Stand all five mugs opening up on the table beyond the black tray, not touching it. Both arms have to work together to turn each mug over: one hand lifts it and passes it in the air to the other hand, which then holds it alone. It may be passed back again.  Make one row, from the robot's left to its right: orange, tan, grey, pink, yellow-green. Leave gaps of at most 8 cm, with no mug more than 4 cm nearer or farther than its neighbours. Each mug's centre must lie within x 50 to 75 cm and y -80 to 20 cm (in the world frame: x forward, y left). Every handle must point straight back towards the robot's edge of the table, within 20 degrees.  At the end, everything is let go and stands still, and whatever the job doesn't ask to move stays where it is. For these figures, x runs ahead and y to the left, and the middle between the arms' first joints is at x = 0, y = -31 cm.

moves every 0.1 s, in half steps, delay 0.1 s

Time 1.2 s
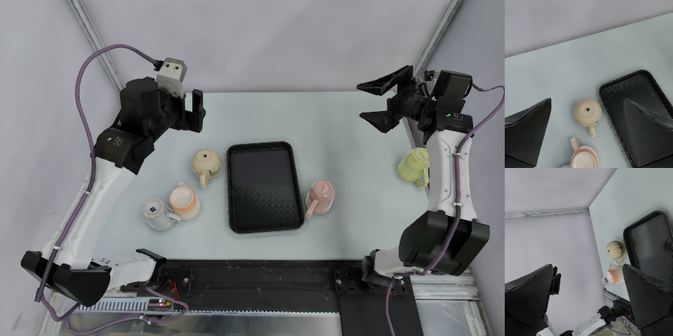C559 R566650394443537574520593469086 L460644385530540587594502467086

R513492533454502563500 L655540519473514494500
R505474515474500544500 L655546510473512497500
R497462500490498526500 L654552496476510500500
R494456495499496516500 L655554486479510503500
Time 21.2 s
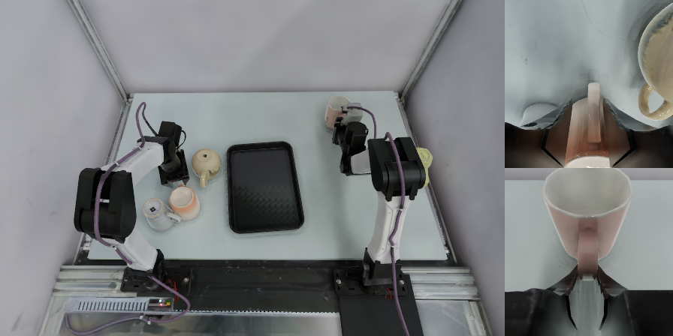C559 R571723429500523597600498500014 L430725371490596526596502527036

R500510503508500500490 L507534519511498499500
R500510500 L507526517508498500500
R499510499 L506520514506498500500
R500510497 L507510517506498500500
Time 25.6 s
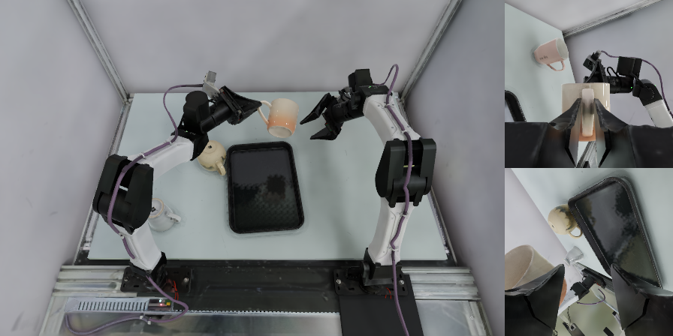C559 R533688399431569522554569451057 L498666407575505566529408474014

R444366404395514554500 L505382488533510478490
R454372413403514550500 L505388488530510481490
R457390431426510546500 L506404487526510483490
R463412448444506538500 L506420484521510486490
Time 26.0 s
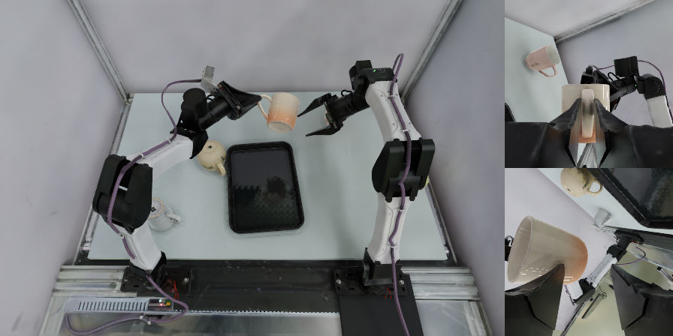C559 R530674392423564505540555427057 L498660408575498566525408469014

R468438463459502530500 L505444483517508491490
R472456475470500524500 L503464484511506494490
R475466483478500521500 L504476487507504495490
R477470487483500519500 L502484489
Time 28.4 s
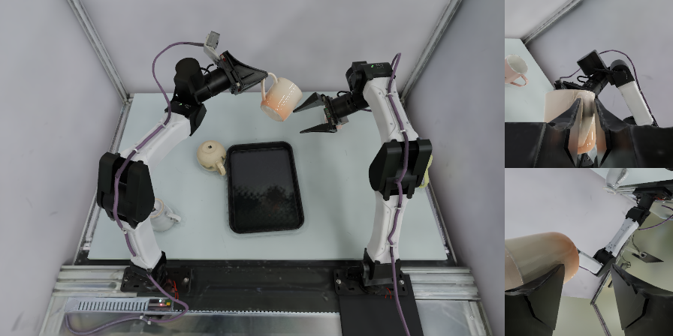C559 R524665386414551494531542415057 L503638407588490546518416448015

R507500501 L496626507457548545490
R507498501 L483616492457548539490
R507500501 L475604483455548532490
R507500501 L470592473456544525490
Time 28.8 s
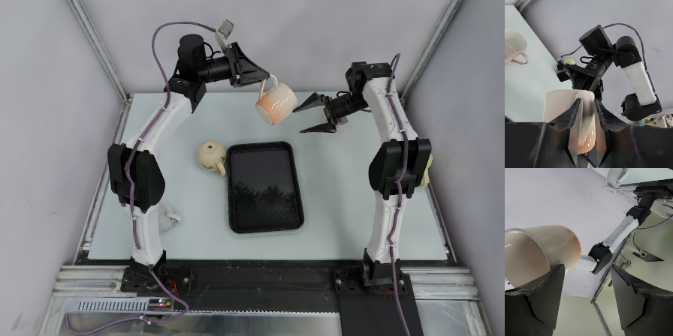C559 R524664386414550494531543415057 L504641408597507524518417448015

R507502501 L470582470457540518490
R506502500 L475582474458530516490
R504502498 L478582483461520513490
R504502498 L479582503467508513490
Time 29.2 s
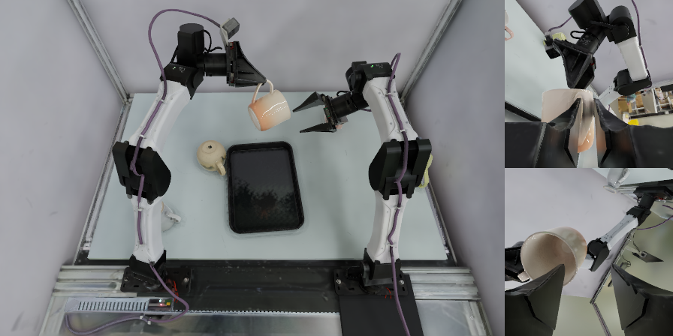C559 R524664386414550494531543415057 L502640402599511505512414450014

R504502498 L479580514470500513490
R503502497 L481578521472496513490
R503502497 L482576526475496513490
R503502497 L483574528477494511490
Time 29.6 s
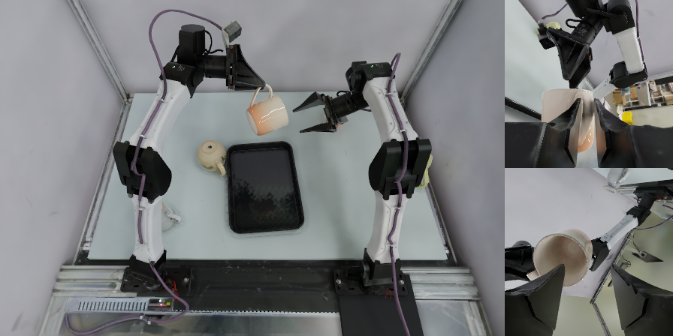C559 R524664386414550494531543415057 L502641400599511502511413452014

R504502498 L483574528477494511490
R503502497 L484572523477494511490
L485560516478494510490
L489544509479496508490
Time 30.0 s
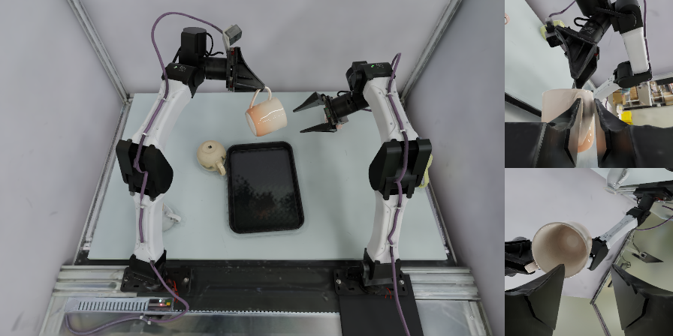C559 R525665387414551494531543415057 L501647403599514502513412455014

L496526499485498505490
L501512496490498505490
L504502496
L503498497
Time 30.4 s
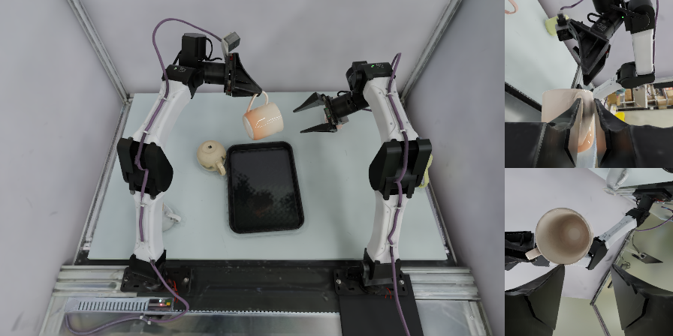C559 R525665387415552494532543415057 L499651404599517502516409461014

L501494499
L501492499
L501492499
L501492499
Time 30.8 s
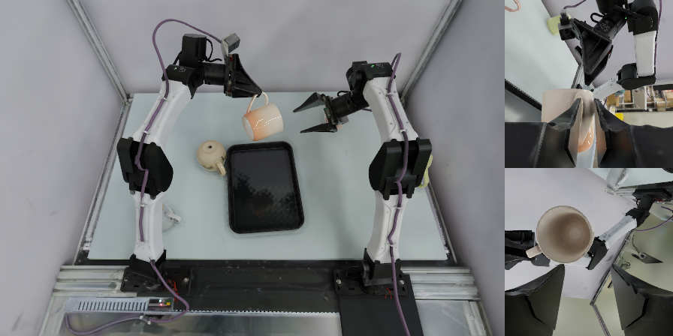C559 R525665386415552494532543416057 L499651404598517503517409462014

L500492497
L500492497
L500492497
L500492497
L500492497
L501492499
L500492497
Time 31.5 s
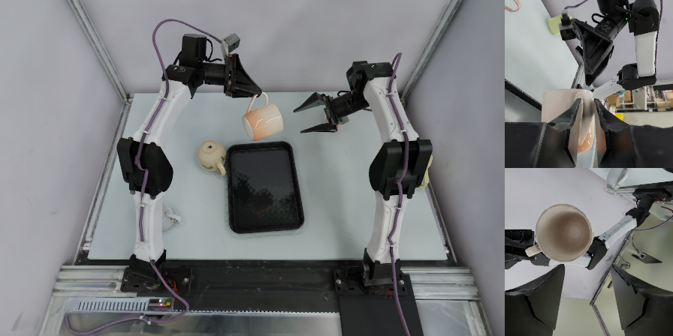C559 R525665386415552494532543415057 L499651404598517503517409462014

L500492497
L501492499
R499508504503498503500 L501496499
R499514507503498506500 L500498500
R497530516508494512500
R493542523512490519500
R493540526515490522500
R493538526512492522500
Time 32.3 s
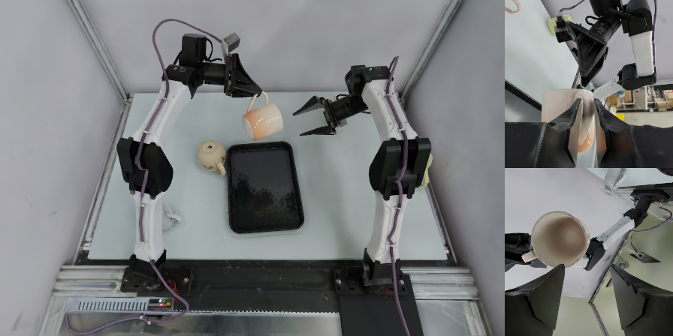C559 R524668386413549493533546417057 L499651404598517503517409461014

R491534525508494518500
R487528521504496514500
R472526516503498511500
R458528511502498510500
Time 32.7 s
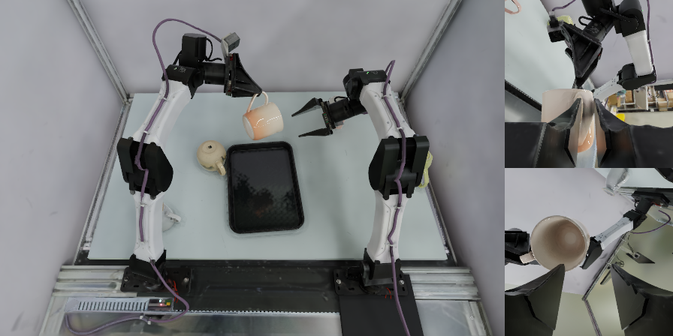C559 R524671388412546494532550420057 L500651404598517503517410461014

R444524503500498508500
R430506497503498508500
R433486491508498510500 L500496497
R440476492509500508500 L500496497
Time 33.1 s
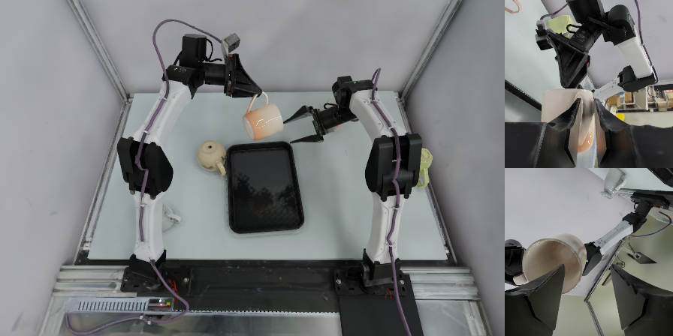C559 R516677386412546490533546418057 L500652404598517503517409461014

R453474495509502508500 L500496497
R460480499506502508500 L500496497
R470488503505502507500 L500496497
R476492505505500507500 L500496497
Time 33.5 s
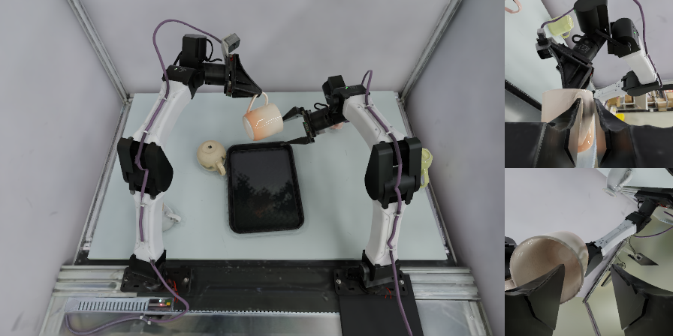C559 R511675384411545492532549419057 L500652404598517503517409461014

R485492505506500505500 L500496497
R489492503504500504500 L500496497
R492490503504500504500 L500496497
R490490502504498504500
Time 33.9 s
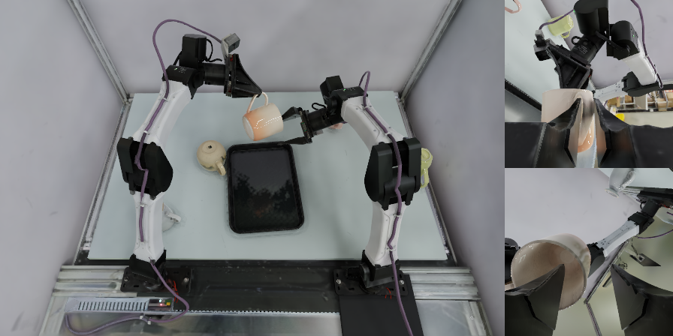C559 R509675384411545493531549418057 L499651404598517503517409461014

R490492502504498504500
R490492502504498504500
R493492502504498504500
R496494502
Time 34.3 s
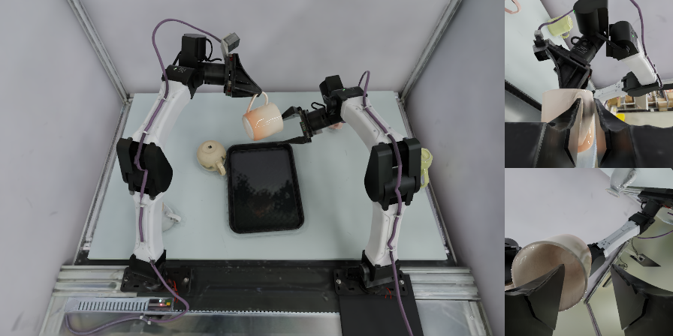C559 R509675384411544493531549419057 L499651404598517503517410461014

R499494501503498503460
R499494501502498504460
R499494499500498503460
R500496500500500503481
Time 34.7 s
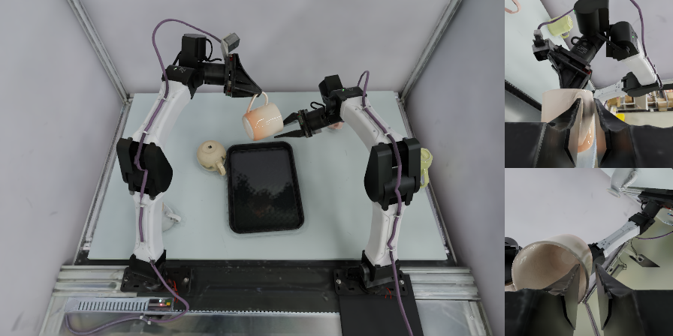C559 R508674384410544493531550419014 L499651404598517503517409461014

R499496501501500501486
R500498503500500500493
R501498501499500501493
R501498501499500501493
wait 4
L501500501499500501534
L501502501499500501534
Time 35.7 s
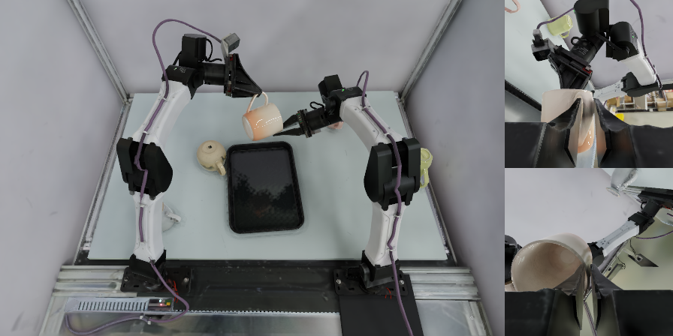C559 R508674384410543493531551420007 L499651404598517503517409461016

L500502503500500500531
R499496501501500501495 L500504503
R499496501501500501495 L500506506
R499496501501500501495 L500506506
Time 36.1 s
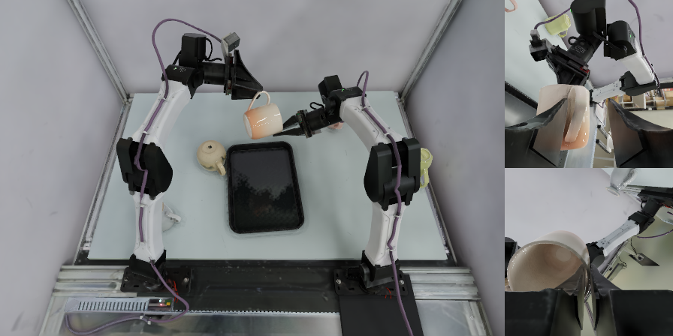C559 R508674384410544493531550419006 L499650403599516502516409462048

R500496503 L500506506
R500496503 L497506506
R500496503 L495504509
R499498501 L484498515
L473494521
L462498530
R500508500 L452510535492500503500
R500512500501500496495 L451520531489500503500
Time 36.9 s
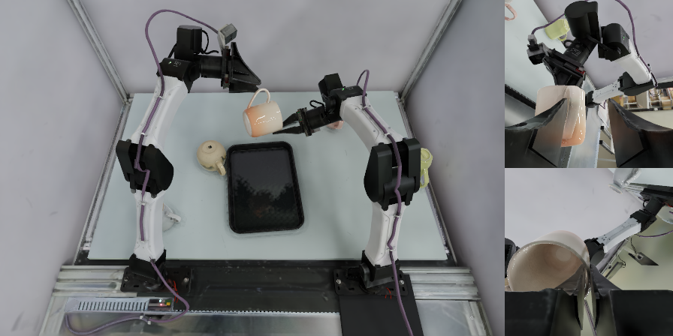C559 R508673384409542493530552420006 L497644404599516504516411456048

R500514500505500494495 L452534524486500504500
R501520501523494489495 L465552512486500509500
R502524504542490486495 L478554510495498512500
R502532510568482481495 L496548504514494521500
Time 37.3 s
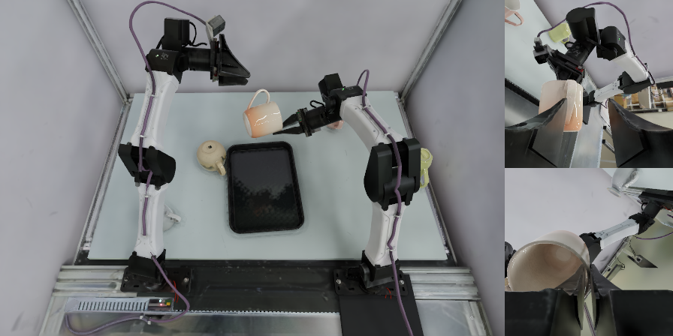C559 R508675385411545495532555423006 L491641406598516505517413454048

R499534516589476476495 L510548504527490527500
R500532524605470470495 L520546496540484533500
R500528530616466467495 L530534479550484537500
R506518541621462464495 L530518457560486538500
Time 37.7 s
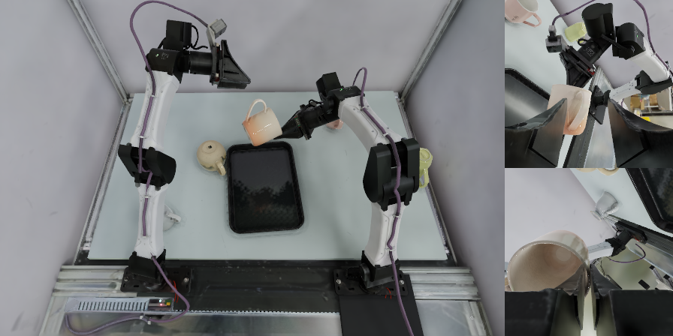C559 R508682386417556502548573451006 L492649404595529511531420449048

R512506549625462459495 L525492460580488537500
R519492560628462457495 L513508471583486537500
R522476568629462455495 L505536480576484539500
R524460578629462452495 L498562487572482543500
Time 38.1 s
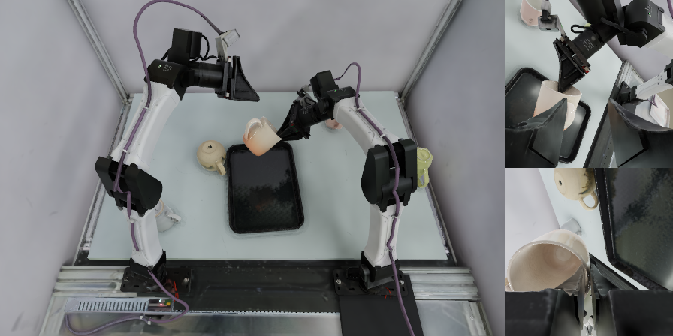C559 R510689391427566517567574499006 L496646390589538524542447426048

R527450584628462448495 L494572495570482544500
R530438589625466445495 L490584502572480546500
R533426595623468441495 L486588509573480544500
R532416590612474447495 L483594522575478546500
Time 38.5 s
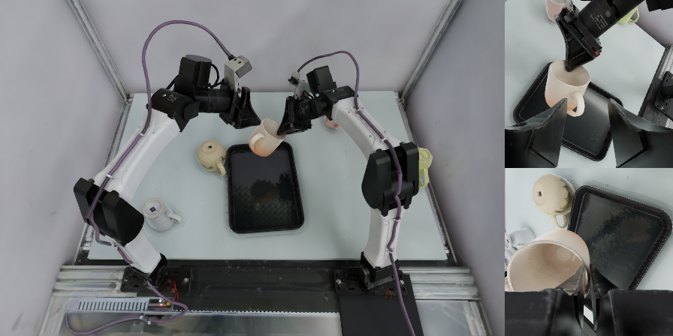C559 R514690398436570532576552539006 L496655383581546537551475418048

R530406586602478452495 L482594532576476544500
R525408571582486466495 L481584542569476540500
R517412559565492475495 L481572545561476534500
R511416545552498487495 L484540548549480523500
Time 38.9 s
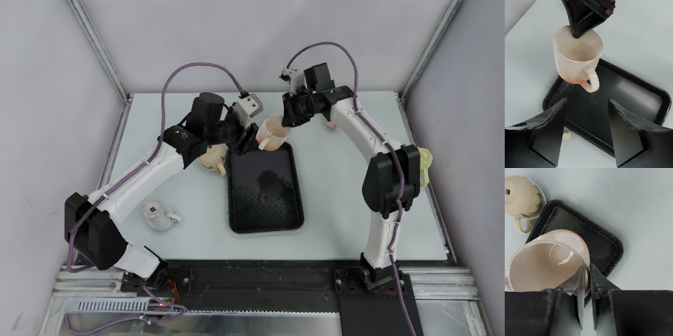C559 R518689406445569547575517563006 L494673380568549555556514418048

R505416537544502493495 L487520542538482515500
R502416534538504499495 L490502534529486507500
R500418530535504500495 L493496526520490505500
R499420528534504501495 L495502517513492504500
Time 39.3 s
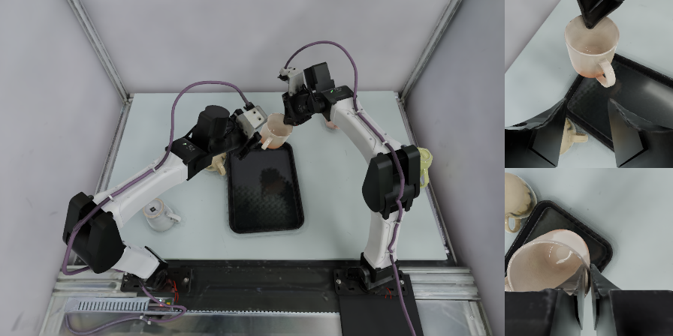C559 R518689407446569549575512565006 L493675383563545564558527423048

R499420528534506501495 L495508514509494502500
R500424527530504503495 L498512511506494503500
R498438523524504503495 L498512511504494501500
R498462520516502503495 L498512509504496501500
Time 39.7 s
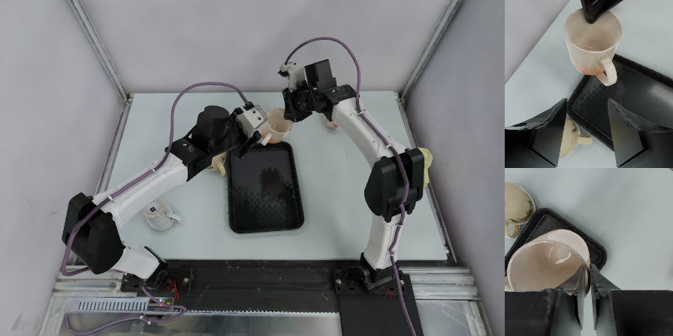C559 R518680409447563557575505565006 L492674384561543566560530425048

R498492514507502501495 L499510507
R499514507 L502508504
R501522501 L503504503
R500522500 L501506501
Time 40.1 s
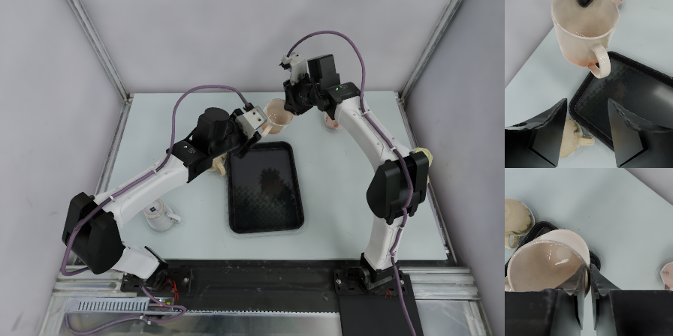C559 R518676411447559561576502565006 L492675385560542568561531427048

R500522500 L501508501
R500522500 L500510500
R500520500 L501508499
R500520500 L500508500
R500520500 L500508500
R500520500 L500508500
R500520500 L500508500
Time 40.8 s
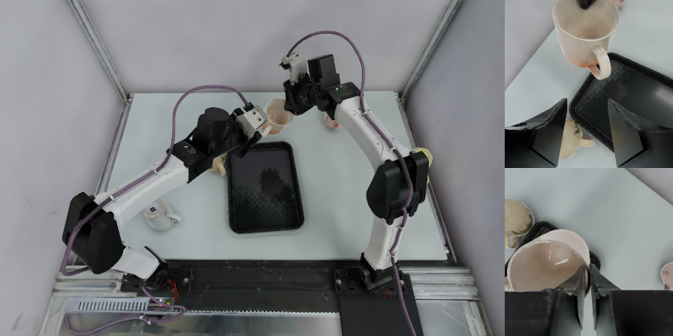C559 R518677411447559560576502565006 L492675385560542568561531427048

R499516499 L500506500
R500512497
R500506497
R500504497
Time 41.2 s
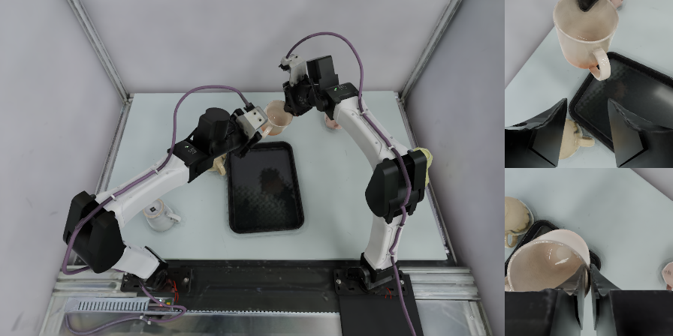C559 R518679411447561560576503565006 L492675385560542568560531427048

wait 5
R500498497499502501495
R500500497497504500495
R501500496493512502495
R504502493489522503495
R508504491485536505495
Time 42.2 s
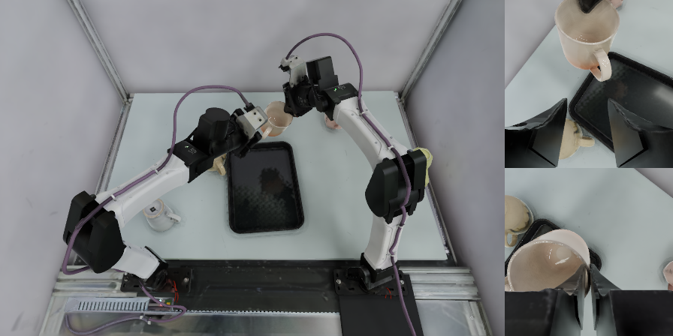C559 R518679411448561560577504563006 L492675385560542568560531427048

R511506488480546504495
R515506486480548504495
R519504485482546505495
R519498488486538504495
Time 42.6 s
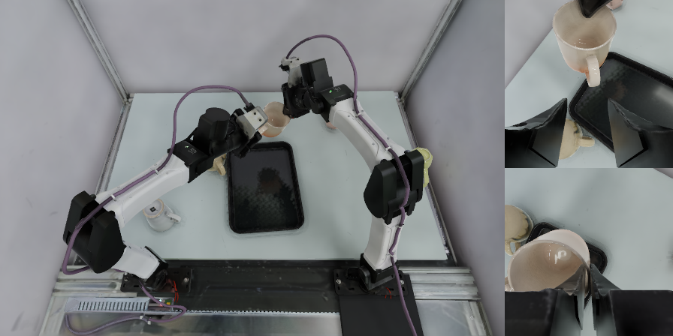C559 R518681410458565563587509549006 L492675385560542568560531427048

R518494492492530503495
R515492492493522502495
R512490492497516500495
R510488492497510500495
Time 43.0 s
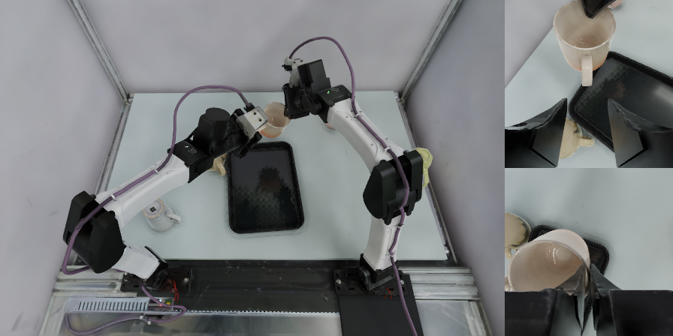C559 R519682409463567565591512540006 L492675385560542568560531427048

R510488492499508499495
R508486494500508500495
R507486495500506500495
R504484496
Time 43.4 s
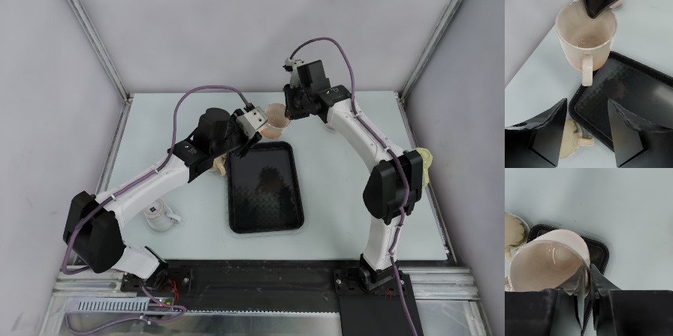C559 R519682409465568564592512538006 L492676385560543568560531427048

R503482497
R501480499
R500480500
R499480501
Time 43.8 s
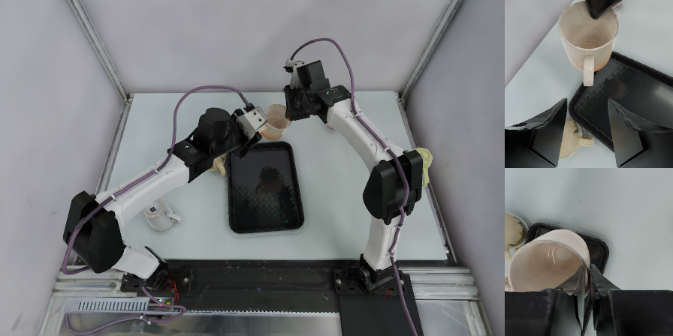C559 R520683408466569564592512536006 L492676385560543568560531427048

R499480501
R499480501
R499484501
R497490503
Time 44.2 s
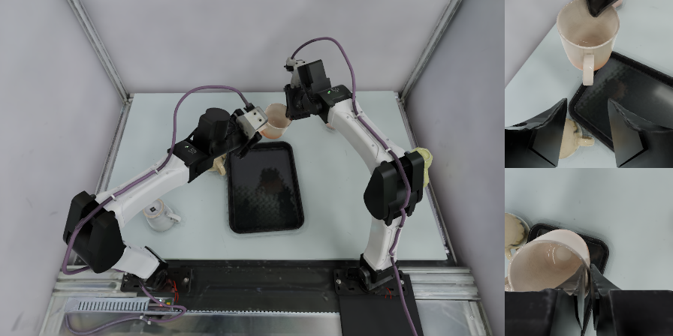C559 R520681408466568565592512536006 L492676385560543568560531427048

R500496503
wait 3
L503504503
L505506507
L514520521499498501500
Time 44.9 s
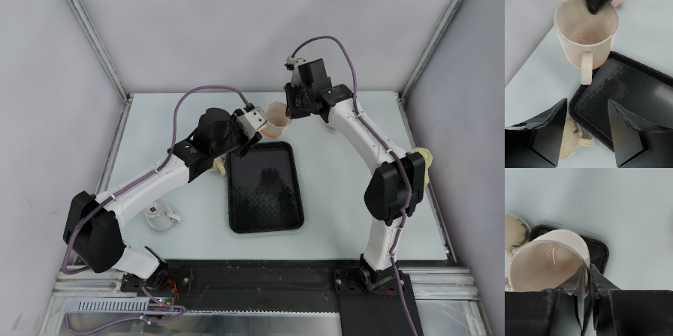C559 R520680408465567565592512537006 L492676385560543567560531427048

L522528536
L531530547
L537518558506498497500
L538490556511498494500
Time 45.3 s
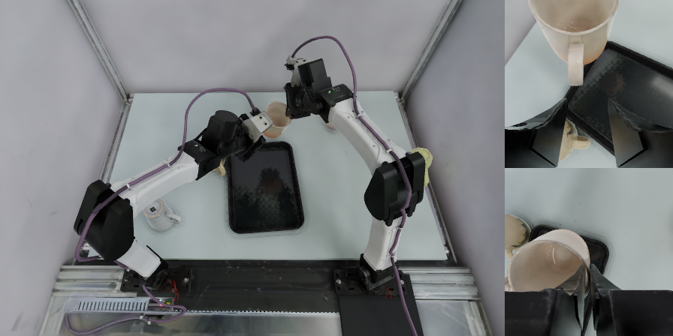C559 R520680408465567565592512537006 L495689388557552564558529424048

L537468555515498489500
L531452544516498488500
L522448536516498488500
L518450527515498489500
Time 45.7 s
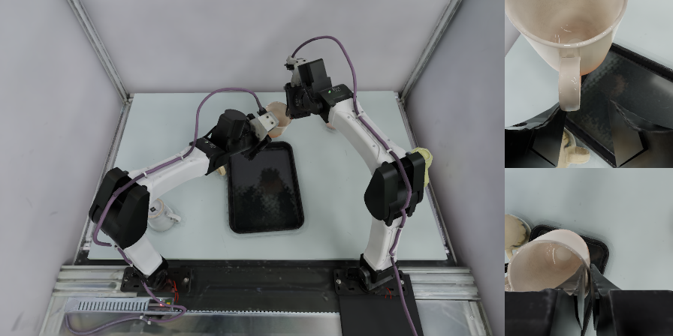C559 R520680408465567565592512537006 L498691392557552564558529424048

L514452523515498489500
L512454522514498491500
L511456521514498491500
L511456521512498492500
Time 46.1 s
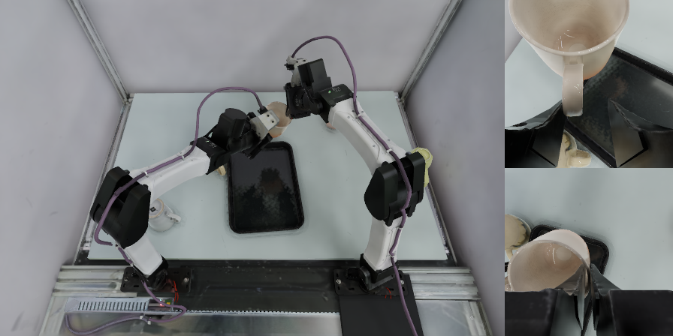C559 R520680408465567565592512537006 L499690393558550565559530425048

L511460518512498492500
L506470514508498494500
L502488507
L497500503500500500460
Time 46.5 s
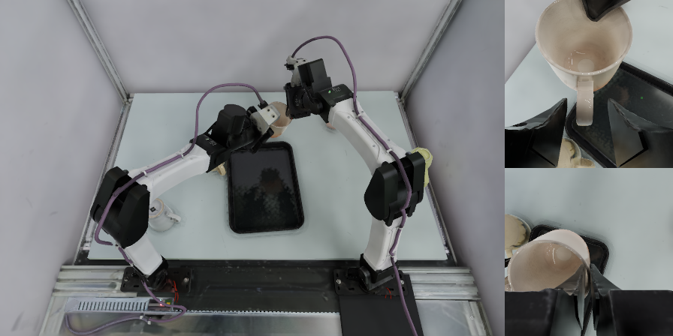C559 R520680408465567565592512537006 L500685396559544567560531426048

L499502499499500501460
L499502499499500501463
L500504497499500501486
L500504497499500501487
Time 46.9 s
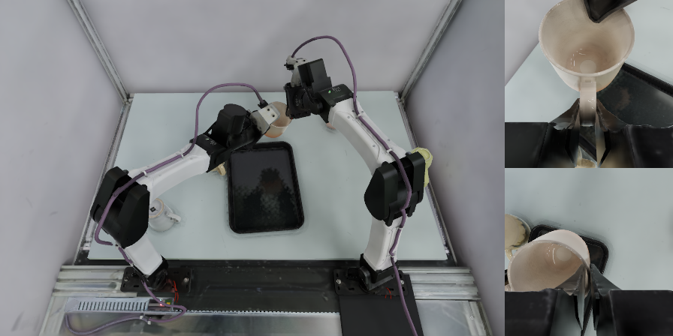C559 R520680408465567565592512537006 L500685396559544568560531427014

L500504497499500501487
L499504499
L499504499
L499504499
hold
L499504499
L499504499
L499504499
L499504499
L499504499
L499504499
hold
hold
L497504500
hold
L499504499
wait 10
R497500500500500500531
R499500501500500500531
R500502500500500500527
R505512488493498496500 L509472508508502491490
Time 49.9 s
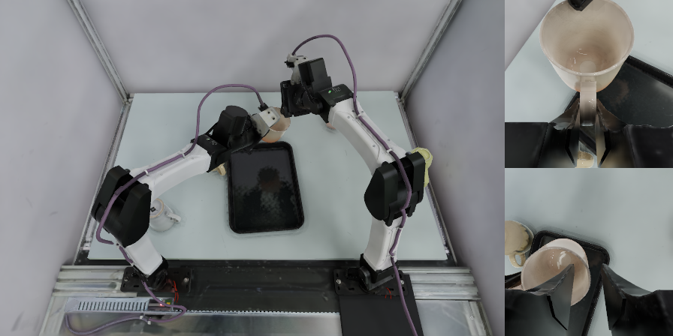C559 R519678410464563568592513537035 L498692394555553564559530425014

R506518484491498495500 L515448513516504485490
R508518485490498493500 L516442515518504484490
R508518485490500493500 L516444515518502484490
R508512485493500493500 L515446513518502484490
